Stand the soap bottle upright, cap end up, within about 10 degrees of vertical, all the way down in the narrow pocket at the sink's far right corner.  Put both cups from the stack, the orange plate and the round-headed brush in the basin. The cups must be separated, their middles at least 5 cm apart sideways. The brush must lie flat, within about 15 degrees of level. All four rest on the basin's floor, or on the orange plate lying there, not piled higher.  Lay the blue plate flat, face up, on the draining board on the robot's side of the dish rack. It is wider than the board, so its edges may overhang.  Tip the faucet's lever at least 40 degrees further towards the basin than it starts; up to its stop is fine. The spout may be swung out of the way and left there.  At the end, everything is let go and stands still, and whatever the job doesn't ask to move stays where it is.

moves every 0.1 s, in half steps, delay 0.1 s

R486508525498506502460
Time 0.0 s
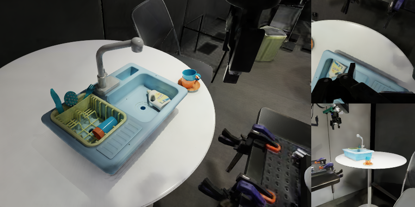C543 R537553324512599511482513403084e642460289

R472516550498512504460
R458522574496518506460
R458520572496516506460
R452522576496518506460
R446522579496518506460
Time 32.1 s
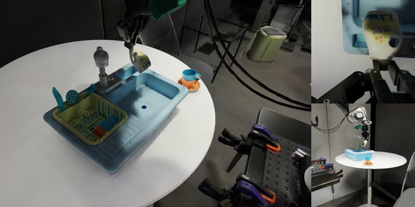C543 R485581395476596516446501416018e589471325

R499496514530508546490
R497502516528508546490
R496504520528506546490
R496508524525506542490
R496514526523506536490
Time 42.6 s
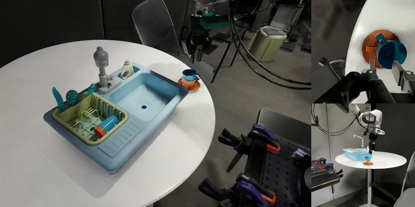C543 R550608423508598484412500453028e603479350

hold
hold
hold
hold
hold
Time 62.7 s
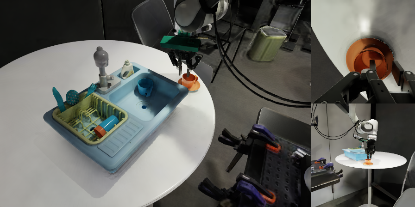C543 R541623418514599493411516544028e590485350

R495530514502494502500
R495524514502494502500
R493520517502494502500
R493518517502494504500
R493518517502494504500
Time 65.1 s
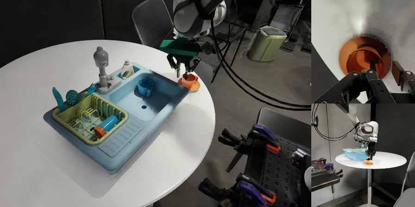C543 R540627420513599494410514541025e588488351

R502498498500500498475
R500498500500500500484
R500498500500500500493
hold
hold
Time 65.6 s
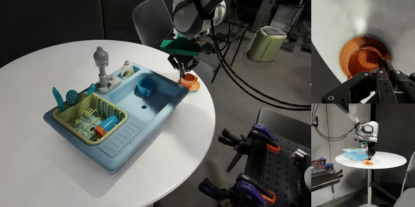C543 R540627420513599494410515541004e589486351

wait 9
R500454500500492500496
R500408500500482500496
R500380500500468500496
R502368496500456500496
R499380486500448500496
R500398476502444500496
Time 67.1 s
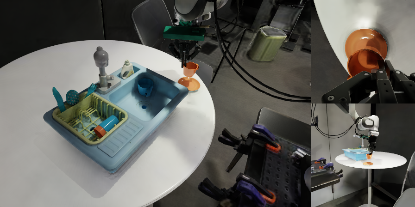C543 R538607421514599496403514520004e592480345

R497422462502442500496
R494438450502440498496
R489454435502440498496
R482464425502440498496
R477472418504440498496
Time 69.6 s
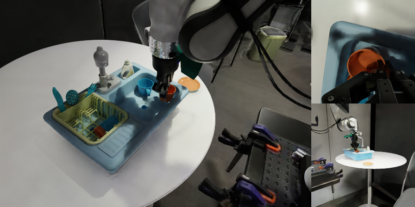C543 R516613370509599511461513409004e592470327

R486528501505500508496
R486528501505502508496
R486528501505502508496
R486530501505502508496
R486524499504502506496
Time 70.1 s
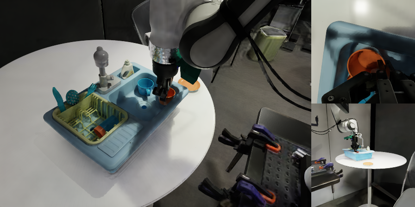C543 R516616370508599511461513409004e590472329

R486518499504502506496
R484512499505502508496
R482508501505500508496
R482508503505500508496
R484508501505500508496
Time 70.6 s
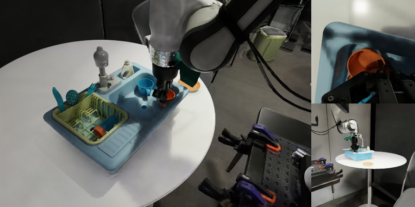C543 R516617371507599511461513409004e589472330

R488508501502502506496
R494508498
R498504498
hold
hold
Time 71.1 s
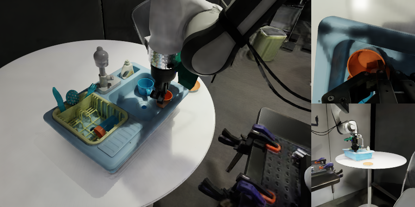C543 R514619370505599512460513409004e589473330

hold
hold
R502498500500500500524
R502498500500500500524
R502498500500500500522
R502498500500500500514
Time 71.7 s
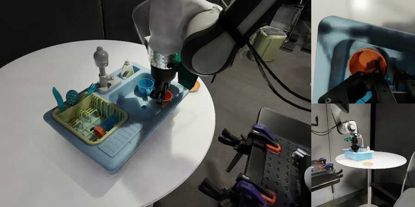C543 R514619371505599512460513409022e589473330

R502498500500500500506
hold
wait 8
R500454496
R499412490
R506402496
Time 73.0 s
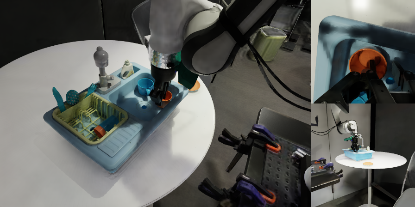C543 R513616371504599513459513410028e590472329

R516406499498500498500
R538432519494504498500
R553458538490506499500
R565480557486508499500
R568490567484510501500
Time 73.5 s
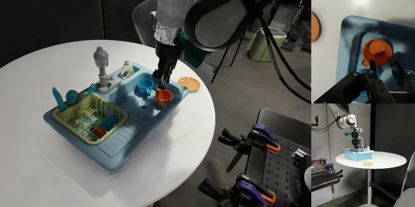C543 R518602376502599512454512412028e598466323

R566494569484510501500
R548496548488506501500
R546500546488504501500
R544502549486506503500
R551504558484508505500
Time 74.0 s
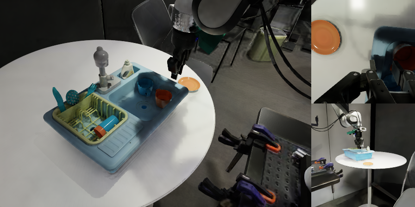C543 R528602388500600506447505415028e601466326

R540504549488506503500
R538512553488504503500
R535520555486506505500
R537528563484506505500
R526528554486504505500
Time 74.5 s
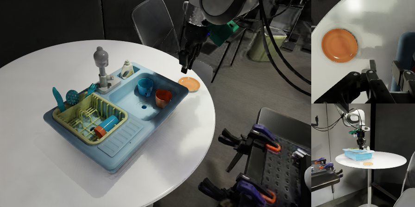C543 R538603399497600502441500419028e604466329

R525538558486504505500
R523546560484506505500
R527552566485506507500
R518546555486504505500
R521550559487504507500
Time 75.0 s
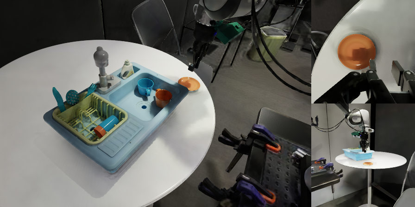C543 R547608409495600497436494423028e604469337

R519554561487504507500
R521556564487506507500
R517550557489504507500
R512548551489502507500
R508544544489502507500
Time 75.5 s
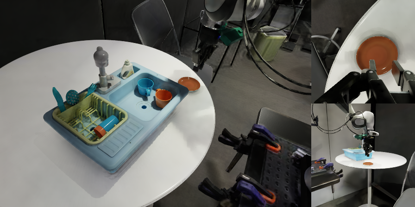C543 R554615419492599494432490427028e605474345

R503540538489502507500
R503536534489500507500
R500532530490500505500
R498528524490498505500
R496524520490498505500
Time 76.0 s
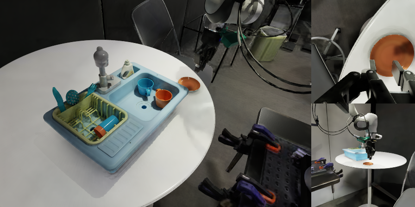C543 R557620424490599492430488430028e605478350

R495522516490498505500
R497522516490498505500
R499522516490498505500
R497520512490498505500
R493516507490496505500
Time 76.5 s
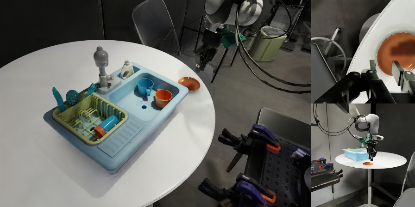C543 R558621427489599492429487431028e606480352

R490514503490496505500
R488512501490496503500
R488512501490496503500
R488512501490496503500
R490510503494496504500
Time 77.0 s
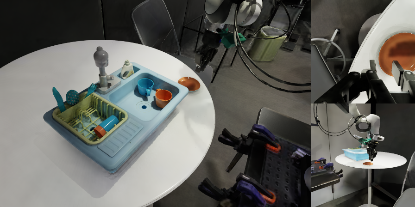C543 R558622427489599489429485431028e606481354

R492508503496496502500
R496506500
R496500498
R496498496
R498496496
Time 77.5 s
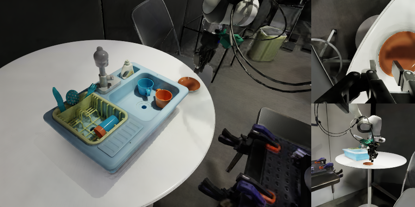C543 R557624428488598487430483430028e605482356

R500496496
R502496498
R504496498
R504496498
R504496498
R502496498
R502496498
R502496498
R502496498
R502498498
R504498496
R504500496
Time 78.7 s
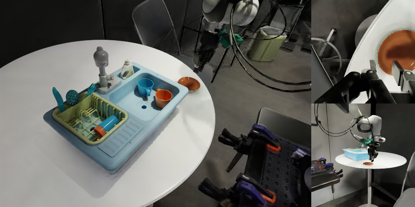C543 R557623428488598487431482430028e605482355

R504500496
hold
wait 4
R498518500
R496532498
R494544498
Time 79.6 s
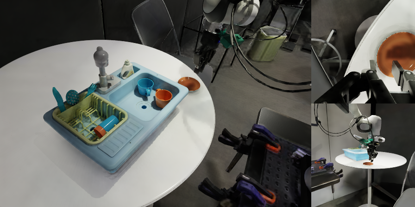C543 R557624426488598487431482430028e605482355

R490550501
R489544507
R487542509
R487538511
R485536511
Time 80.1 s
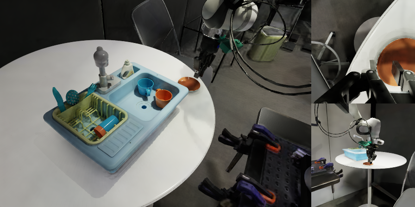C543 R558628425488598486430482431028e605484357

R485536511
R485538511
R485538513
R485532513
R487526515
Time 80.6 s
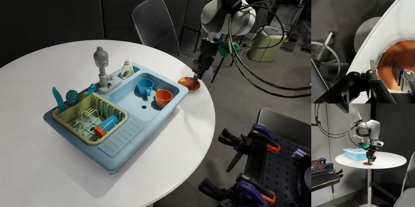C543 R557632424488598486430482431028e604485358

R487522517
R487518517
R487518517
R487518517
R489516515
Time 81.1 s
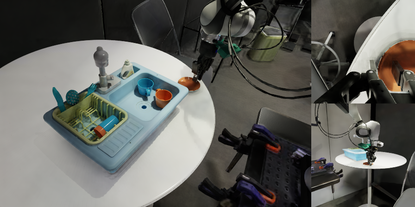C543 R557632425488598487431482430028e604486359

R491514513
R497508508
R500504506
R502498504
R504496502
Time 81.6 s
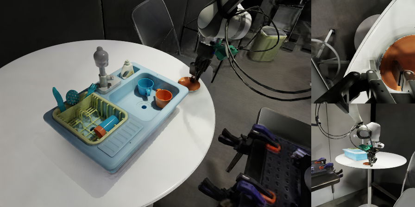C543 R555635426488598487431482430028e603488360

R504496500
R504496498
R504498496
R502496496
R502496496
R502496496
R502496496
R502496496
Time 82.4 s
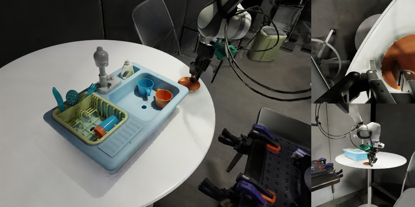C543 R555634427488599488430483430028e603488360

R504496496
R504496496
R504496496
R502496496
R502498496
R502498496
R502498496
R502500496498500500472
R502500498498500500472
R500500498498500500475
R500500500500500500484
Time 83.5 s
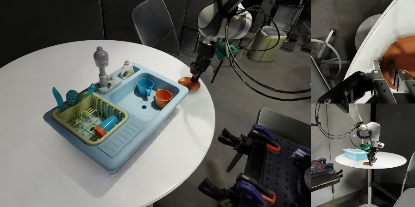C543 R556633426488599488431483430010e603488360

R500504498500500500489
R502510496498500500490
R502510496498500500491
R502510496498500500491
R502510496
R502510498
R500510498
R500510498
R500510498
R500510498
R500508498
R500508500
R500508500
R500508500
R500460500498496502491
R500412500498492502491
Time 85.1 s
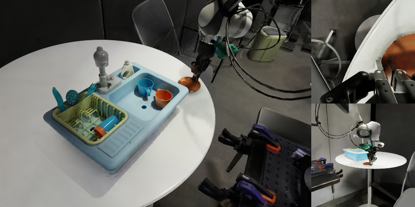C543 R556633426488598487431483430009e604486358

R500366502496478502491
R498328504496466504493
R497356508498470506500
R486362501498466506500
R475374490496462506500
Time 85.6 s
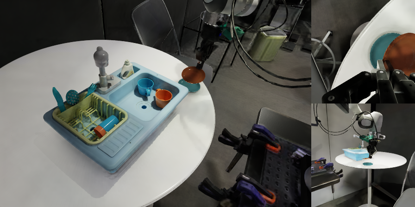C543 R556613425490598482439480423003e606478351

R454396474496460506497
R437412463497462508497
R435432463499466508497
R430448457498470506497
R426458454498470506497
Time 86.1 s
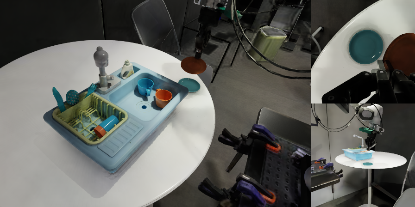C543 R548600417492597476455475414003e606474345

R422462450498470506497
R435466463500476506497
R435466463500476506497
R433466461500474506497
R424466456498472506497
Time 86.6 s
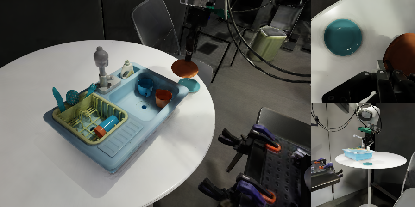C543 R537599406495596472467472410003e603473343

R435468467500476506497
R431472465500476506497
R429476464500476506497
R420480456498472506497
R431482467498476506497
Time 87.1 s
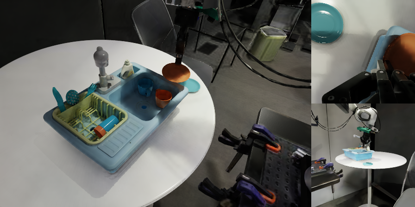C543 R526597396498595470478470407003e600473342

R427488466499476508497
R423494466499476508497
R415498461497474508497
R425496470496476506497
R421500468496476506497
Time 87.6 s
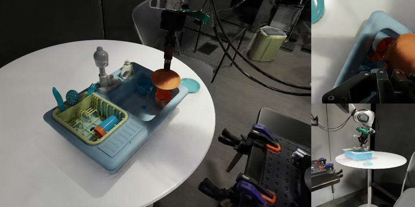C543 R515598386500595468489468406003e596475341

R419502466497476508497
R413506461497474508497
R425502470497478508497
R429518472496480506497
R434532473496480506497
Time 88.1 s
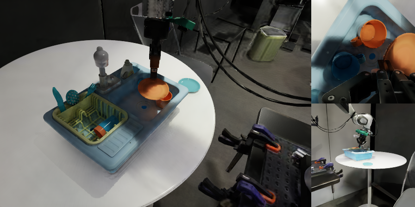C543 R505601377503594466500466406003e591479343

R442530483496484506497
R451542490499486508497
R460544499501490510497
R464544507501494510497
R465540511503494510497
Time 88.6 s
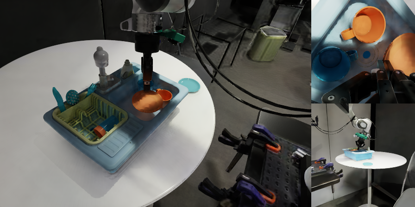C543 R502611372506593464504464407003e586484345

R467530513503494510497
R465522515503496512497
R467516515503496510497
R469514517505496510497
R469512517505494510497
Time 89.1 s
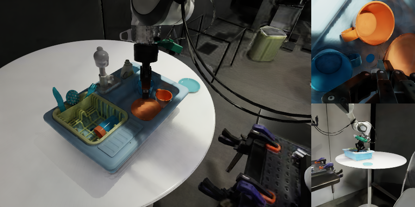C543 R501617371506593464505463407003e584487348

R471512516505494510497
R471514516505496510497
R471510516505496510497
R473506518505496510497
R473500518505496510497
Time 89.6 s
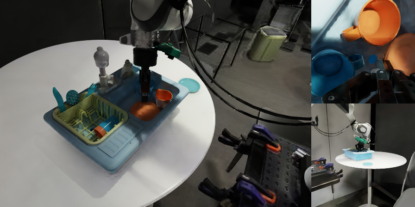C543 R501620370506593464505463407003e583488348

R476496520505496510497
R476494520505494508497
R475494518505494508497
R477494516505496508497
R481496512502498506497
